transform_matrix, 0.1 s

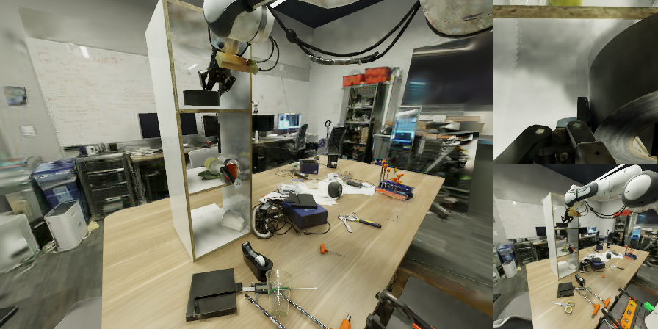R 818 59 658, 57 0 -82, -1 100 0, 31. Camera 162 370 601, 78 -55 -28, -58 -82 -1
matrix: -0.823 -0.013 0.568 0.818 -0.013 1.000 0.004 0.059 -0.568 -0.004 -0.823 0.658; gripper: 0.031

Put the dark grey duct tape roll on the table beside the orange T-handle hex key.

matrix: -0.829 -0.012 0.559 0.810 -0.008 1.000 0.010 0.060 -0.559 0.004 -0.829 0.661; gripper: 0.000
